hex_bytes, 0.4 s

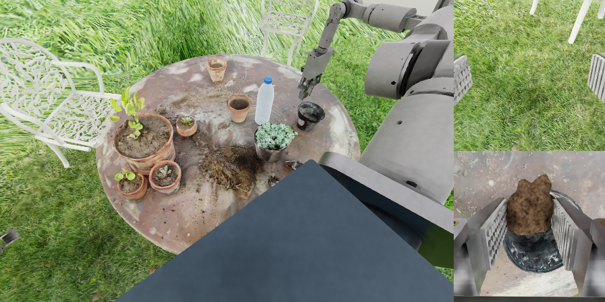R 346 617 734, 1 100 1, 79 -1 61, 33. L -719 735 162, -45 68 58, 80 1 60, 81. Base. Head -36 54. Camera 777, 1 82 57, 100 -1 0

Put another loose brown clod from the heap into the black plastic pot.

70F8488097F47FB7689D8800800800800800800005800800800800800
